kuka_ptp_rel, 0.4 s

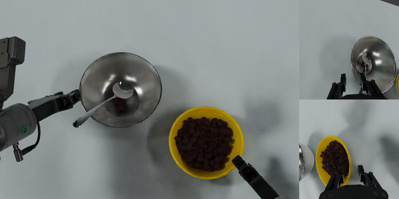R joints 2 65 -62 -118 114 -25 -22, 331 -198 57, 68 24 -69, -42 -64 -64, 31. L joints -2 26 15 -104 -73 48 29, 464 139 98, 59 -38 -71, -6 -90 43, 31. Camera 122 -16 895, 39 0 -92, -1 -100 0

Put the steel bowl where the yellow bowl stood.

R: PTP_REL {A1 -1.22, A2 2.34, A3 0.04, A4 -2.57, A5 0.17, A6 -1.31, A7 0.28}
R: GRIP(31.2)
L: PTP_REL {A1 -0.03, A2 0.10, A3 0.09, A4 0.00, A5 -0.19, A6 -0.13, A7 0.03}
L: GRIP(31.5)
